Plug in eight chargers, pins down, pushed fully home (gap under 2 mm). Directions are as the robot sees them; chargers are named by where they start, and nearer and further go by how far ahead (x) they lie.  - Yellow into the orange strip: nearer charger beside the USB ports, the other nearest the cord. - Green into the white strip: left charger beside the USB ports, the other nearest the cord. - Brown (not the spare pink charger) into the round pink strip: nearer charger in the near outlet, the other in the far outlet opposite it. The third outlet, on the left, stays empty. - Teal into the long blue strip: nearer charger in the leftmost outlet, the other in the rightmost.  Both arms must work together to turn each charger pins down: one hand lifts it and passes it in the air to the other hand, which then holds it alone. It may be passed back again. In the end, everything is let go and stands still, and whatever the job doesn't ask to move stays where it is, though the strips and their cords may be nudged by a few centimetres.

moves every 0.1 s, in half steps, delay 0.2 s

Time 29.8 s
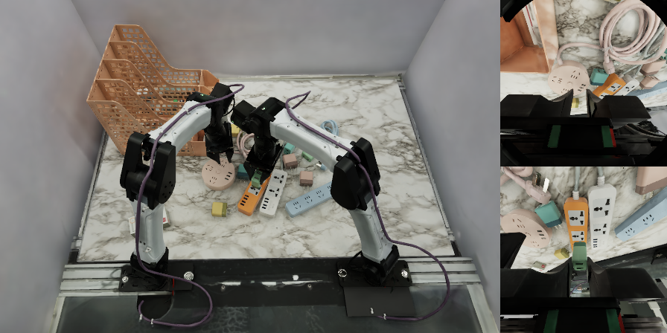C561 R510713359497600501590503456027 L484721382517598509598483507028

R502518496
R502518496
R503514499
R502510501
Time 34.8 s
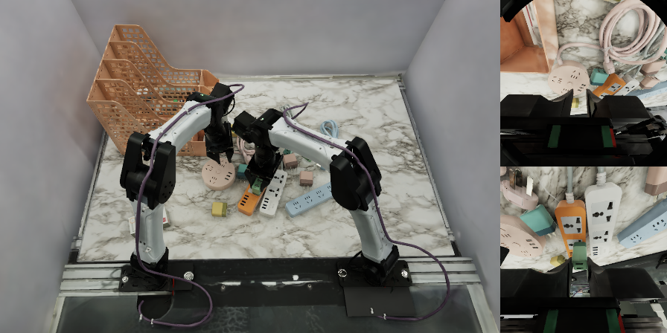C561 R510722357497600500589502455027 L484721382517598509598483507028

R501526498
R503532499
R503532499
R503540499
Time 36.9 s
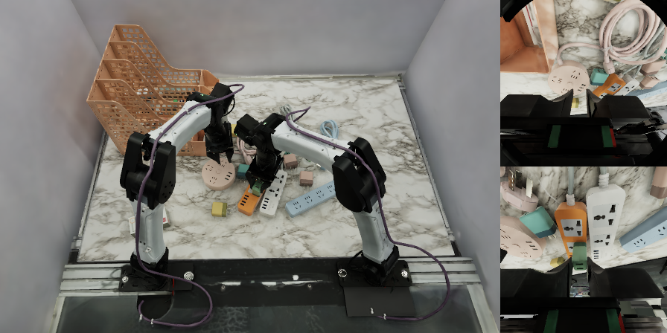C561 R510724357494600502589506455026 L484721382517598509598483507028

L506484481501480492482
L510474467501466487500
L515462443501448478500
L523450431503434470500
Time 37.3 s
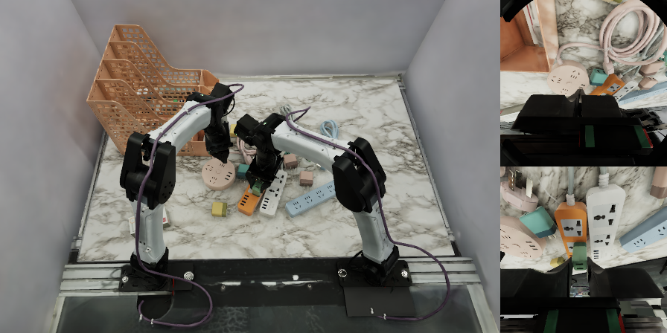C561 R510724357494600502589506455026 L484721381517598510597482513000

L533454418501426463500
L542462413499422458500
L549482408494424455500
L554498406489428451500
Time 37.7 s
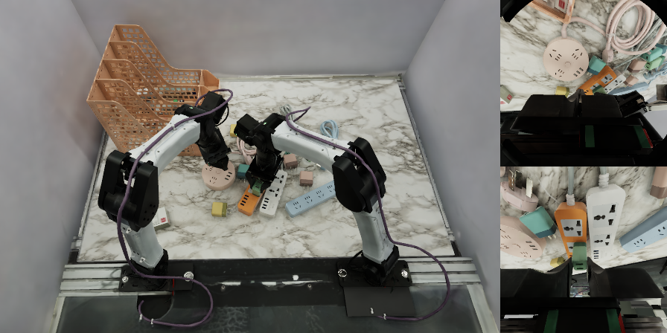C561 R510724357494600502589506455026 L485713368524595519586470541000

L557518405485434451500
L559530404483440450500
L566552438483450455500
L572568473485458460500
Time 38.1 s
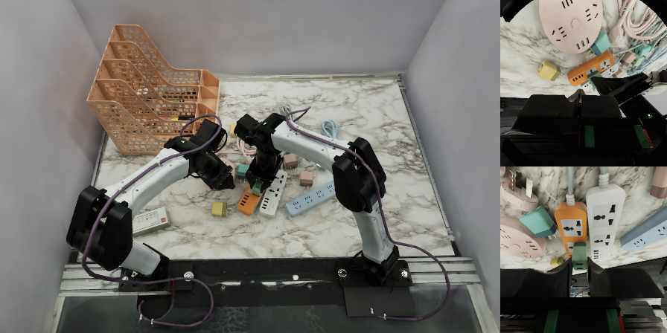C561 R510724357494600502589506455026 L490714353534591524566459562000

L567570517489470471500
L560566538494480480500
L543546540498488486500
L530530527501494489500
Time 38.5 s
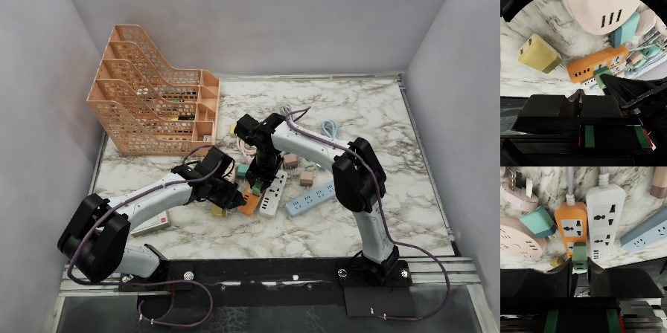C561 R510724357494600502589506455026 L499725347542587524547456576000

L518514513501498492500
L511510505501500494500
L505510498
L502514495
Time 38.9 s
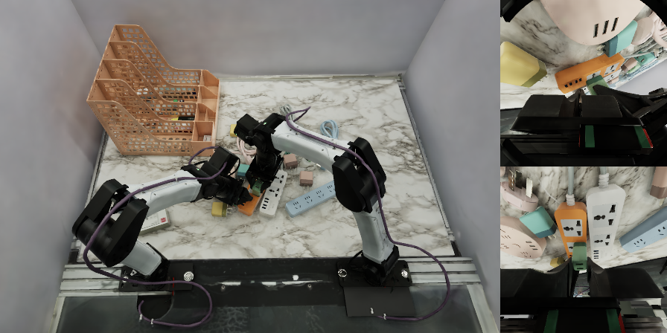C561 R510724357494600502589506455026 L503727351545585527543453577000

L501514492
L501516492
L499516493
L497514492
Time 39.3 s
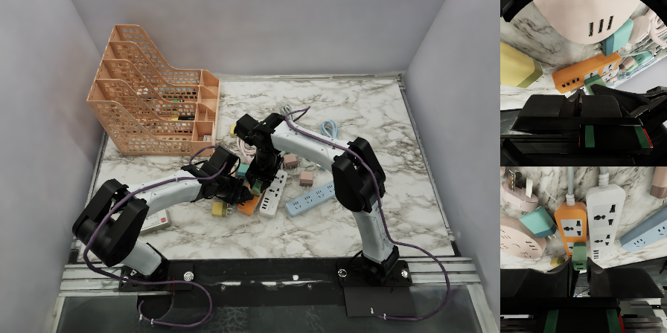C561 R510724357495600502589506455026 L503727352546585528543452576000

L498510495
L500502496
hold
hold
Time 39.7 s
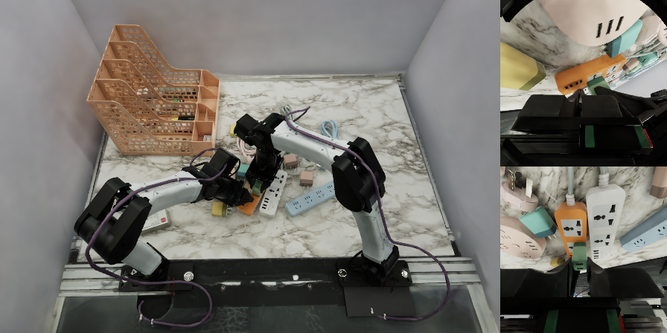C561 R510724357495600502589506455026 L503729351546585526543453577000

hold
L500502500
L500508500
L500514500
L499518502
L499518502
L501512503
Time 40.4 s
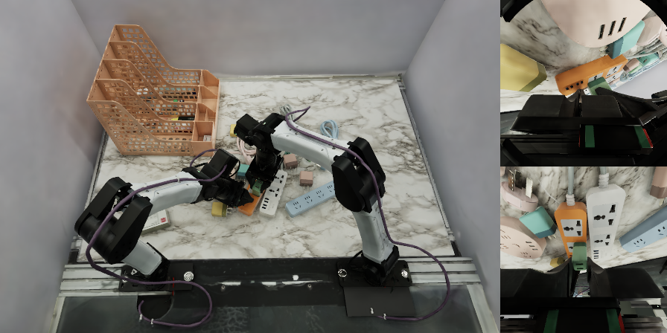C561 R510724357495600502589506455026 L503730350546585526543453577000

L499514502
L498516499
L496522498
L493528497
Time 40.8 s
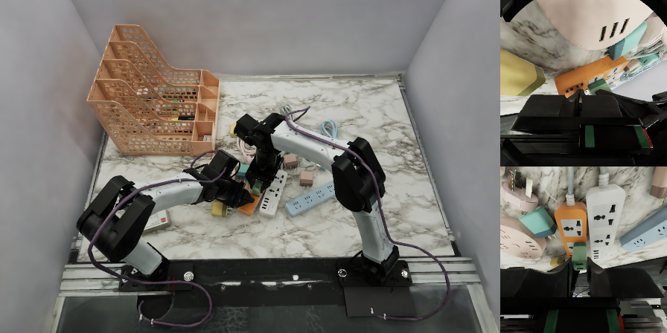C561 R510724357495600502589506455026 L504731351548584527542452577000

L491528496498500505500
L487534494497498507500
L485540489494500508500
L483546488493498510500
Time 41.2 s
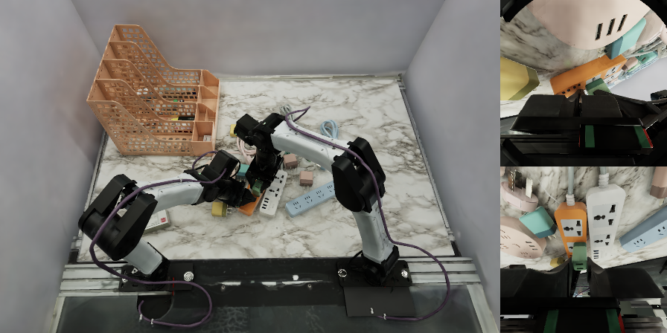C561 R510724357495600502589506455026 L505731352550582528541449576000

L481550489492498512500
L476552485491498516500
L471556482490498517500
L469560481491498520500
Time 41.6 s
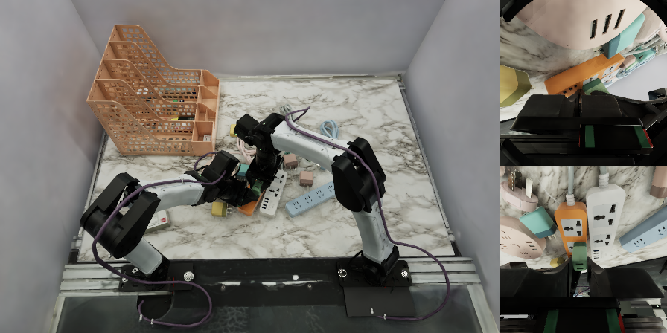C561 R510724357495600502589506455026 L507731353554579529539446575000

L469564481491498520500
L469568481490498522500
L466572482490498522500
L466574482489496524500
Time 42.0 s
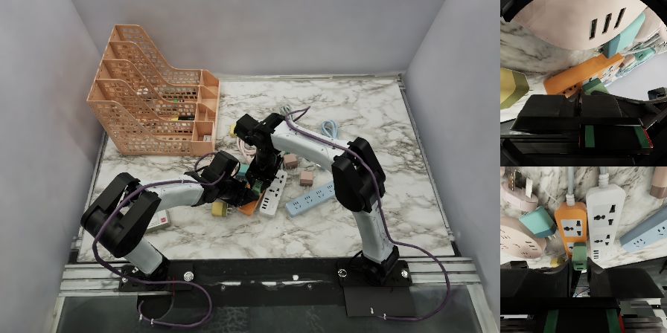C561 R510724357495600502589506455026 L508731353555578529538445575000

L464572482489496524500
L464570482488496525500
L464566483490496526500
L464568483488496525500
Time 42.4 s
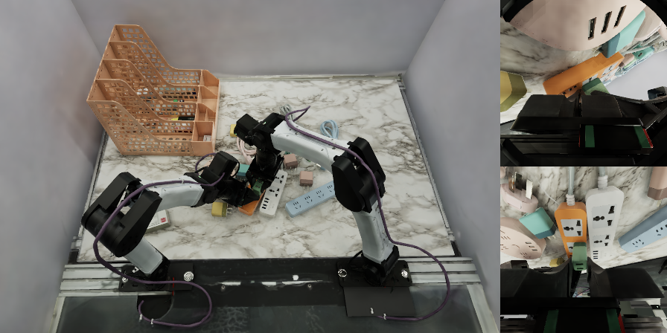C561 R511724358495600503589505455026 L508731353557577529537444574000

L456572476486496531500
L449576468482496536500
L441578460478496538500
L437582454476496544500
L434586452475496546500
L431592449472496547500
L426594444471496548500
L424596441470496552500
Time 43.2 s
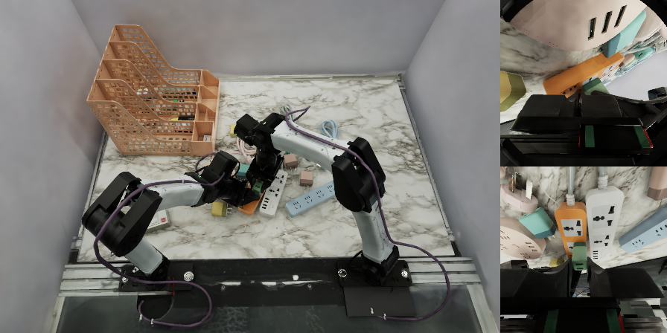C561 R511724358496600503589505455026 L508731353557577529537445574000

L419600437467496553500
L418602434466496555500
L418602434469496554500
L417602436469498554500
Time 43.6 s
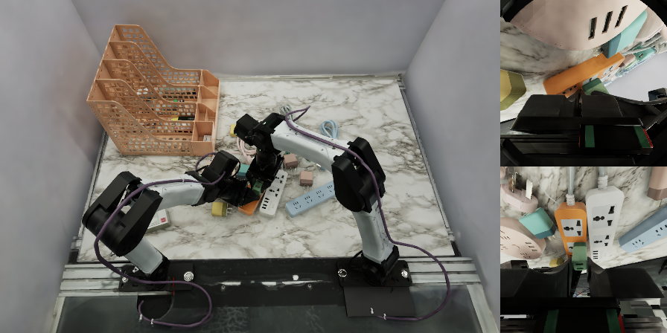C561 R511724358496600503589505455026 L508731353556578528538446575000

L417602436470498552500
L417602436470498552500
L418602434470498552500
L418602434470498552500
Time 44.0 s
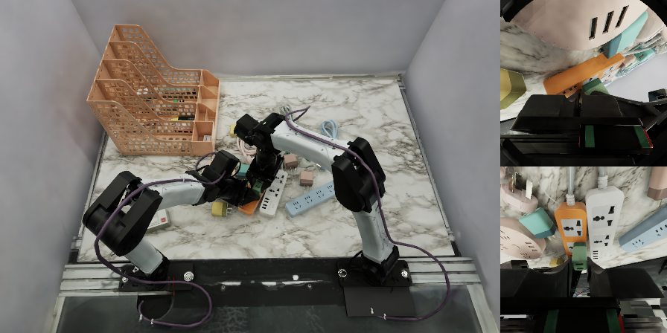C561 R511724358496600503589505455026 L508731353556578528538446576000

L417602436470498552500
L417602436470498552500
L417602436470498552500
L418602434470498552500
L417602436470498552500
L417602436470498552500
L418602434470498552500
L500500500500500500500
hold
L498502499
L495506498
L488514492497500507500
L483526488495498511500
L482532487494498513500
L478540486492498514500
L475546482491498516500
L474552479490498517500
L471556478489498519500
L467562476487498523500
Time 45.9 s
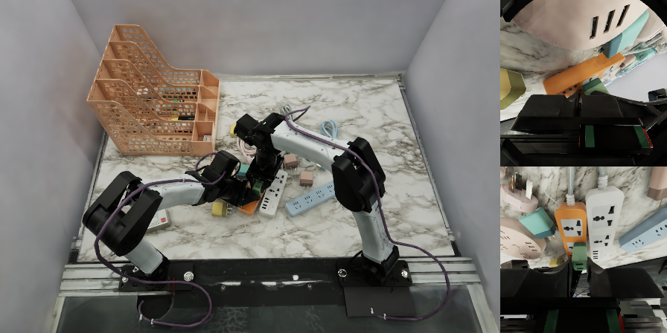C561 R511724358496600503589505455026 L508731353556578528537446576000

L464566473485498524500
L463564474485498524500
L464564473485498524500
L464564473487498525500
L464564473486498526500
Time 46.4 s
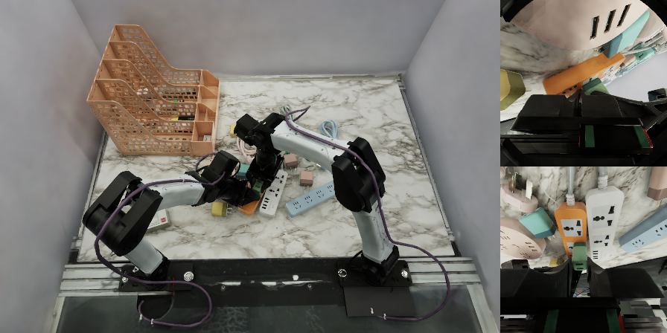C561 R511724358496600503589505455026 L508731353557577528537446576000

L463562474486498526500
L463562474486498526500
L463562474486498526500
L463562474486498526500
L463562474486498526500
L464562473486498526500
L463562474487498525500
L463562474487498525500
L464562473486498526500
L464562473486498526500
L463562474486498526500
R498500499 L461562474486498526500
R498496499 L463562474486498526500
R498488499 L464562473486498526500
R498480499 L464560473486498526500
R498470499 L461560474486498526500
R498462499 L463560474486498526500
R497454501 L462560472486498526500
R497446501 L461560474486498526500
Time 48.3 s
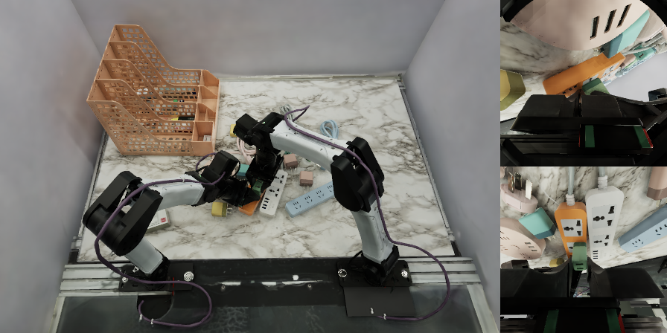C561 R511724358496600502589504455026 L508731353557577528537446576000

R497444501504500506490 L462560472486498526500
R497440501506500507490 L464562473486498526500
R496442498506500507490 L462564472486498526500
R496442498506500507490 L462564472486498526500
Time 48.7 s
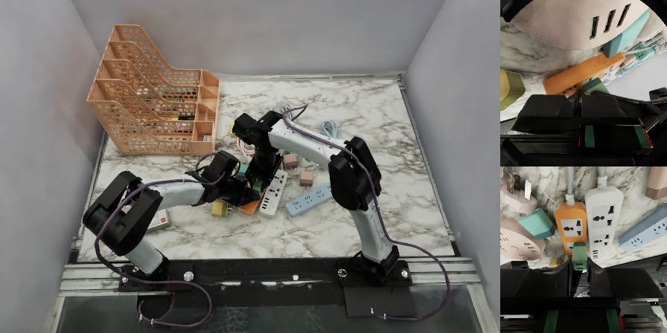C561 R511724358498600501589502455026 L509731353557577528537446576000

R496442498505500509490 L460566471486498526500
R494442499505500509490 L460568471486498526500
R495442498505500509490 L460568471485498528500
R493442497504500511490 L459570470485498528500
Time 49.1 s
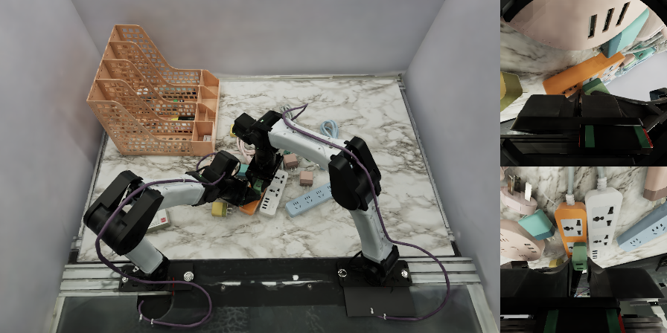C561 R511724358499600501589501455026 L509731353558577528536445575000

R493446497504500511490 L457572469485498528500
R491450496503500512490 L454574470484496530500
R493460497504500511490 L455574468484498530500
R501490498 L455574468484498530500
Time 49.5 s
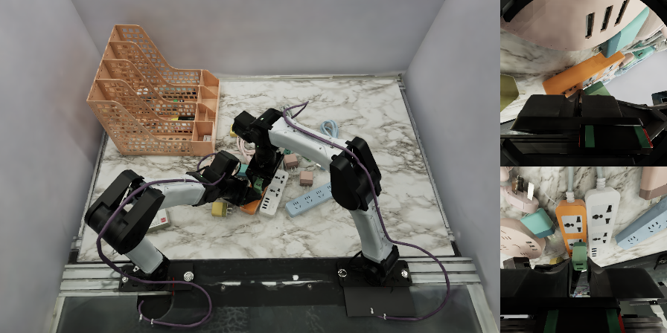C561 R510718358496600502589505455026 L510731354559576528536444575000

R510524498497502492490 L453576468483496532500
R513540501494502489490 L451576467483496532500
R513540501494502489490 L451578467483496532500
R513538501496502489490 L451578467483496532500
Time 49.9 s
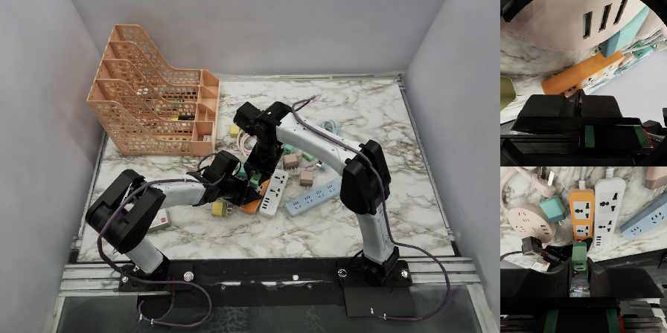C561 R508711358489599505589512456026 L510731354559575528536444575000

R513532501496502489490 L451578467483496532500
R509520500498502495490 L451578467481496533500
R504508502 L451580467481496533500
L450580466481496533500
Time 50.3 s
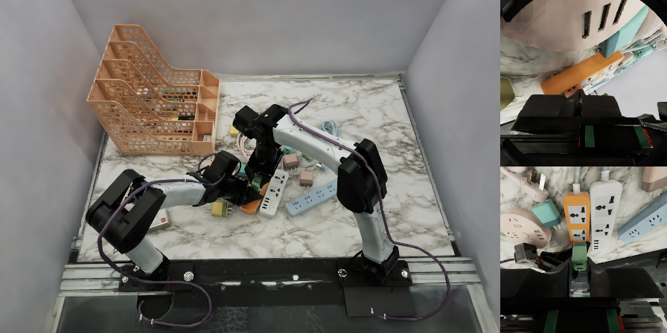C561 R510716357494600503589506455026 L510731354560575529535443574000

R498496504 L451578467482496534500
R497496503 L450578466482496534500
R497496503 L450578466482496534500
R497494503 L463556474487498525500
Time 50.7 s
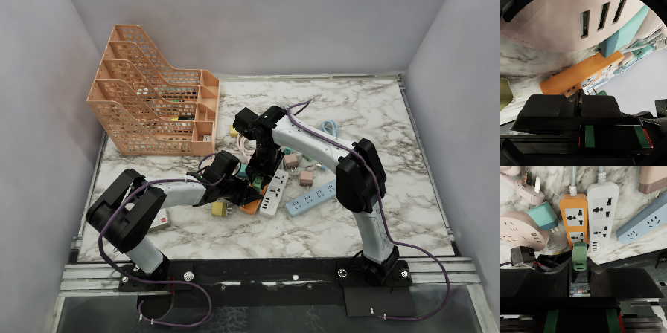C561 R510717357496600503589505455026 L511731354560575529535443574000

R497496503 L475534482490498517500
R497496501 L487512490495500511500
R496496500 L498492495498502504500
R504490500499498502490 L484478486
R513484501499496502490 L471464476
R545466503500490500490 L467462476498500504527
R572446506501484498490 L472466479501502503527
R596442506502480496490 L468470488502506510524
R602442498502476496490 L467464500507508514500
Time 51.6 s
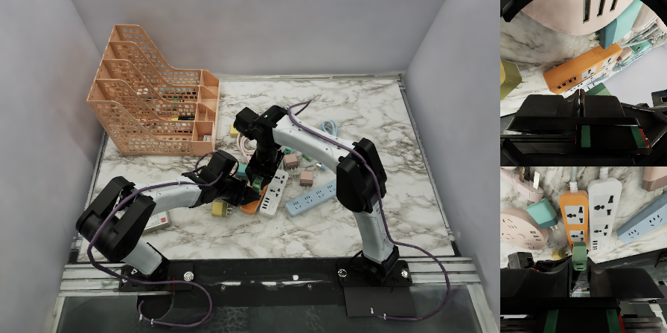C561 R511716357494600501590506456026 L508727351560575528536444575014

R576468488500478496490 L468454532520520529500
R548494487500482496490 L476440566532532541500
R521512488500486496490 L477440595539544553500
R509518489502488496490 L466460599538548566500
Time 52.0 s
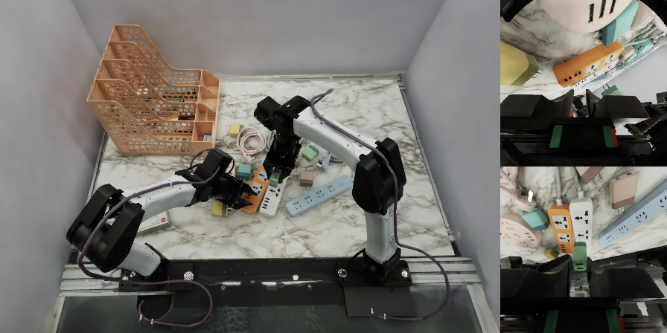C561 R523711359494600501592506461026 L505723351556578527542445572027

R502512496504490500490 L448482586532552574500
R496512500506492501490 L435488576528554579500
R494508499506492501490 L431486565521552574500
R494506499506492501490 L430484556518548567500
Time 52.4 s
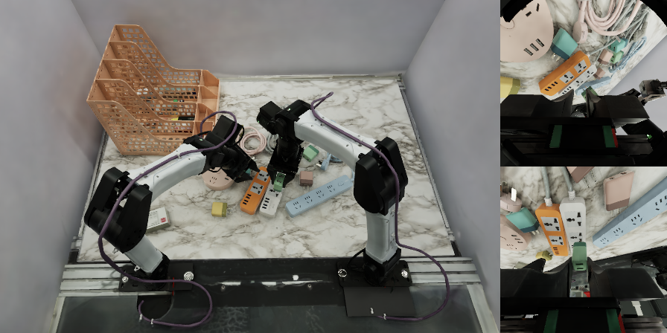C561 R526715357496600498593503464026 L505714368544584532567446551027

R495500498506492501490 L439490534511536553500
R496498498506492501490 L447494520507528543500
R497494497504494500490 L457496507505518528500
R499492497504494500490 L468494507504510520500
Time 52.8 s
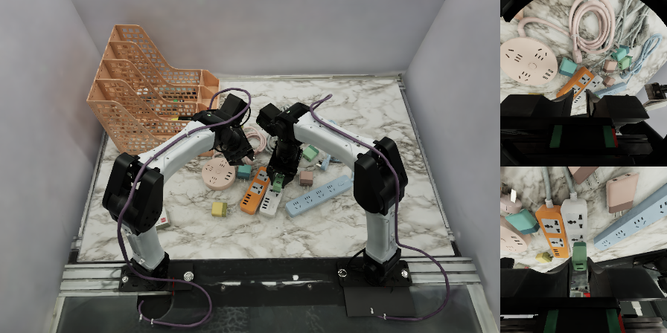C561 R525716357496600498593504464026 L500711377529590532587461531027

R499490497504494500490 L474492508505506513500
R499490497504494500490 L480490511504502511500
R499492497504494500490 L482490511504502511500
R498492499504496500490 L482490511505502509500
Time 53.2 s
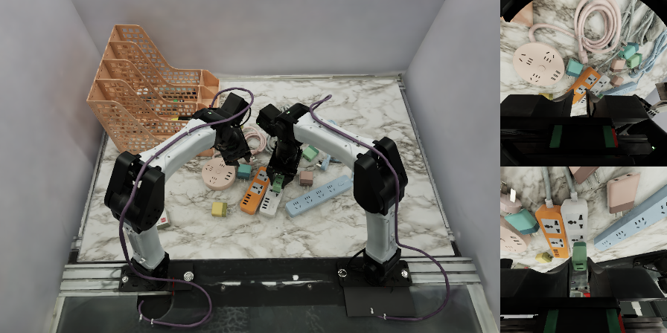C561 R525717357495600498594504465026 L498712376525592530591467525027

R500492500 L485490513504500506500
R501492503 L490494508
R503496503 L496496505
R503500503
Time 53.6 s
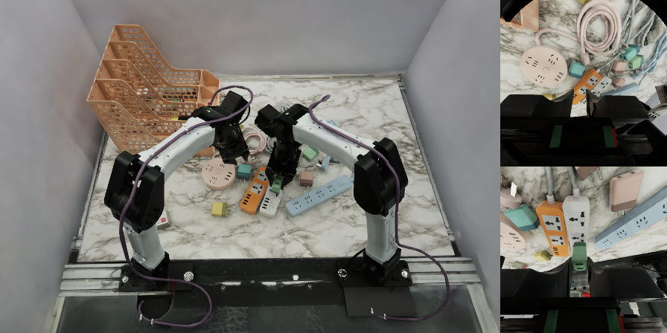C561 R524716356495600499594505467026 L496711377522592531592470525027

R503502503
R503502503
hold
hold
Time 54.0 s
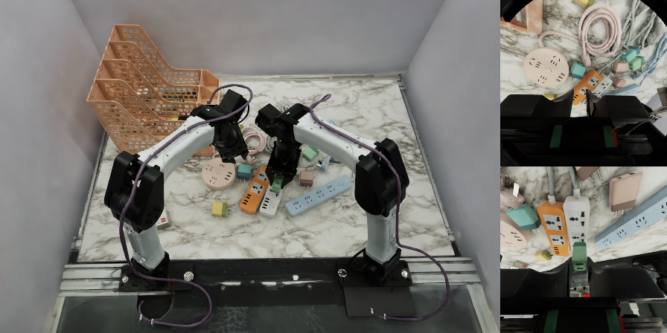C561 R525715356495600500594505467026 L496711378521592532592470525027

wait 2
R502504501
R504508500500502500490
R506514501
R507518499500504500490
R505514502
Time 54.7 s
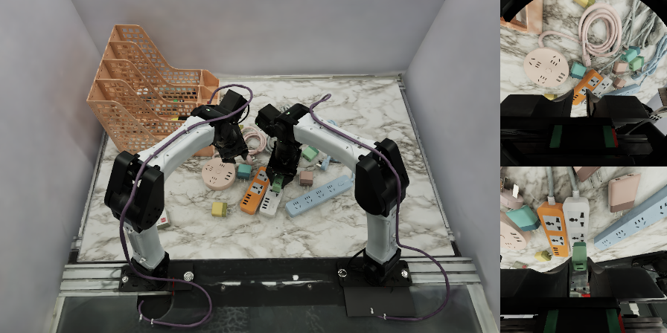C561 R525716356495600500594504467026 L496711378521593532592471525027

R503510503
R502506505
R502504505
R502500505
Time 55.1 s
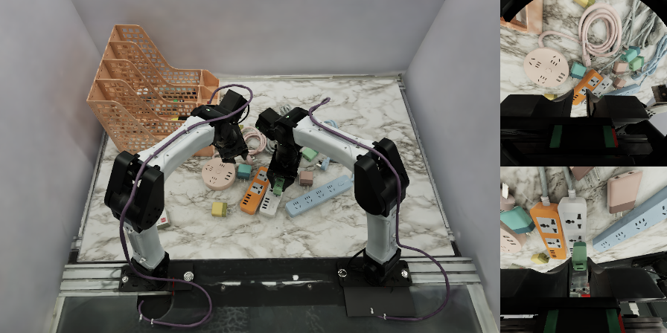C561 R526719356496600499594503467026 L496711378521593532592471525027

R502498505
R503498503
R505498504
R503498503
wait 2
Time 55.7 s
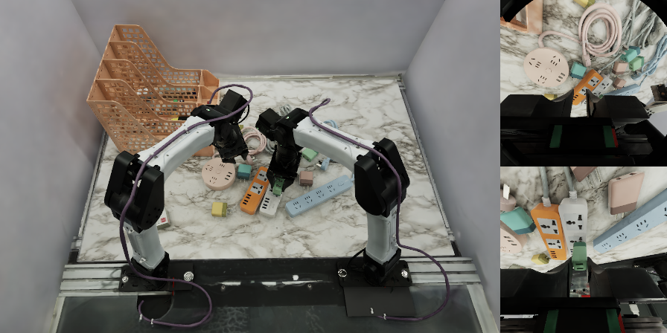C561 R525719356496600500594504467026 L496711378521593532592471525027

hold
hold
R500502500
R502504501
R500506500
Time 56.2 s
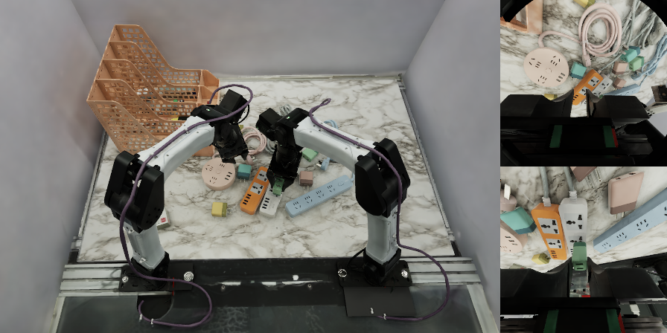C561 R525719356495600500594504467027 L496711378521593532592471525027

R500508500
R500508500
R500508500
R500510500
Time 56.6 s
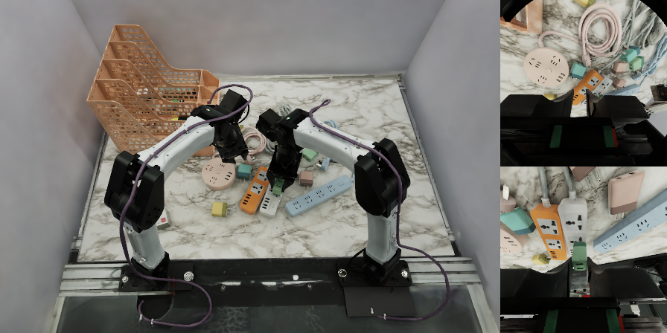C561 R525720356495600500594504466027 L496711378521593532592470525027

R499510502
R499514502
R499518502
R499524502
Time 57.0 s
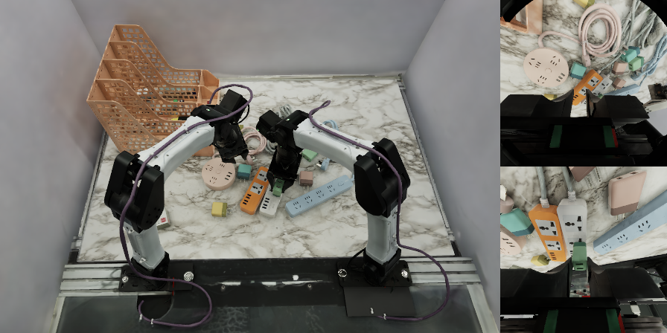C561 R526721356495600500594504466027 L496711378521592532592470525027

R500528500
R499524502
R499526502
R499534502
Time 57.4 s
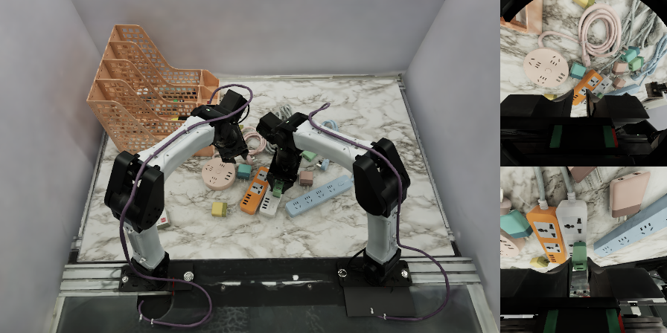C561 R526722356495600501594505466027 L496711378521592532592470525027

R499534502
R499540502
R499548502
R499548502
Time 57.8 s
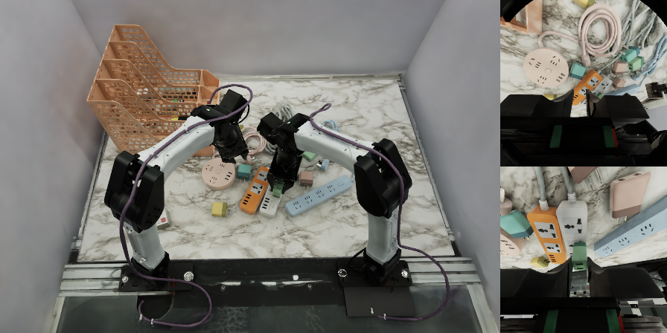C561 R526723356494600502594506466027 L496711378521592532592470525027

R499554502
R497562501
R497554501
R498562499
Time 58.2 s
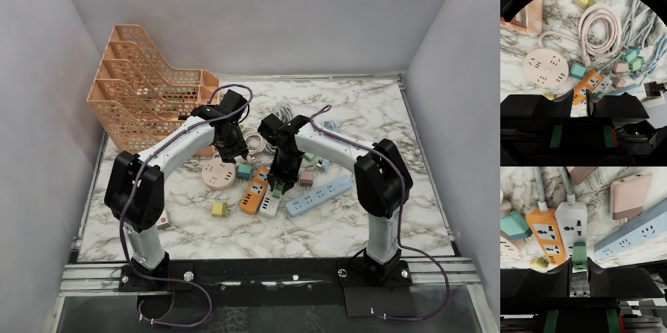C561 R526724356494600502594507466027 L496711378521592532592470525027

R498570499
R497568501495498496490
R499576502495498496490
R499584502494500493490
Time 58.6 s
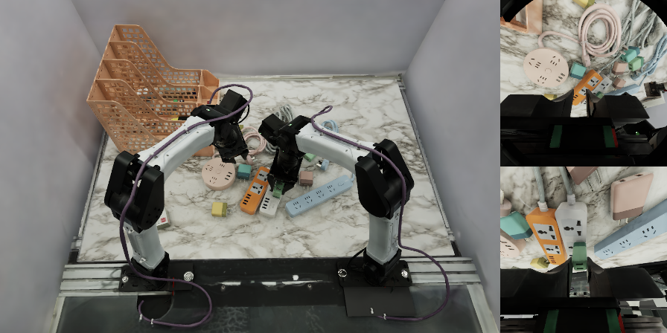C561 R526724356492600503594508466027 L496711378521592532592470525027

R499584502494498493490
R500500500500500500490
hold
hold
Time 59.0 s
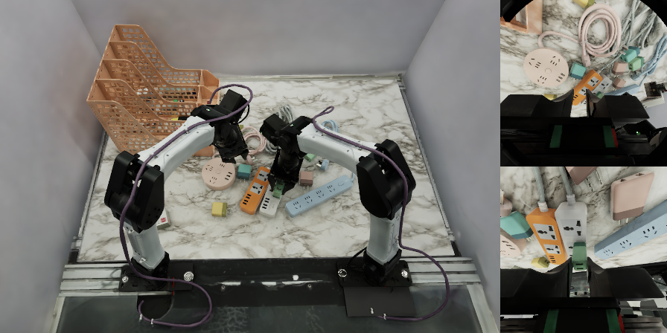C561 R526724356491600503593509465027 L496711378521592532592470525027

hold
R498504499
R498504499500500500514
R500504500500500500514
R500504500500500500513
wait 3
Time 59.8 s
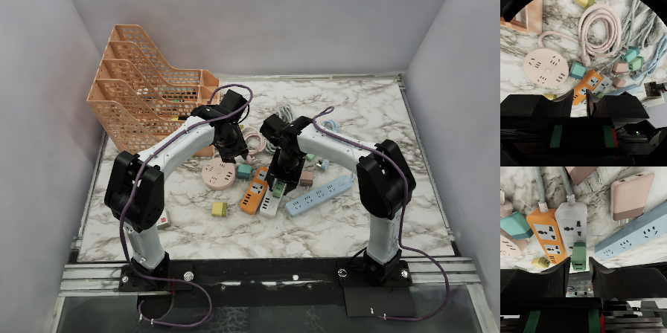C561 R526724356491600503593509465039 L496711378521592532592470525027

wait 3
R500492500 L500502500501504503500
R500484500 L503504499502508505500
R500450504 L506514501504522515500
R498418510500502504500 L512522503504536524500
R502372529501506516500 L517536506507556538500
R510344540500510524500 L516546503509570548500
R529324542498514534511 L504556500507564547500
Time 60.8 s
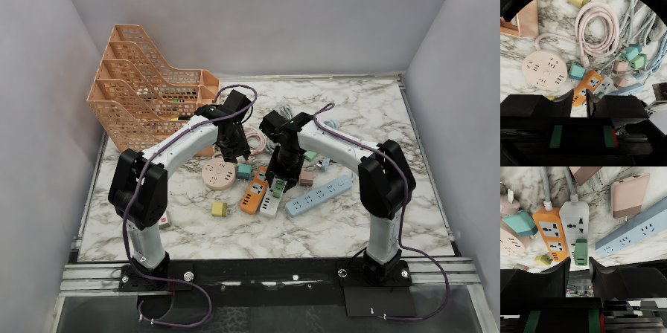C561 R525719357490599504593510465039 L498712379520593531595474517027

R541316536498512539511 L493564497505554542500
R543316511501506547508 L481550498504534530500
R539314487503498552500 L481536502504520520500
R516322450509482561500 L481522502505510513500
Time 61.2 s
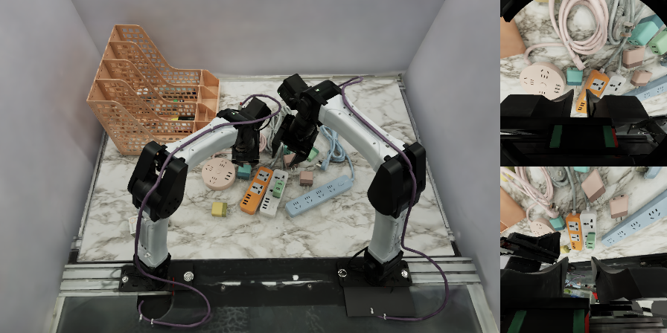C561 R530692370474596512585529456049 L503721378512595528599491486027

R497326424517470569500 L482518501504506511500
R473354395524454573500 L480518495500504509500
R456380379526446573500 L480516495500504509500
R451420385526444564500 L481516494500504509500
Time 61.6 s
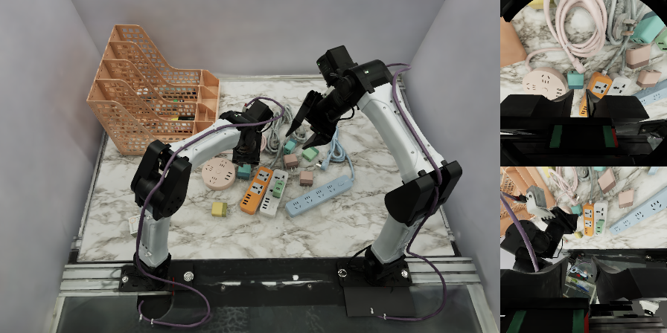C561 R534667364449584519575554463049 L503722380512595530598493483027

R448442406526446558500 L482516492498504510500
R451458438523454546500 L484512493499504508500
R457468460518464537500 L490504498
R466472482516474527500 L493504497
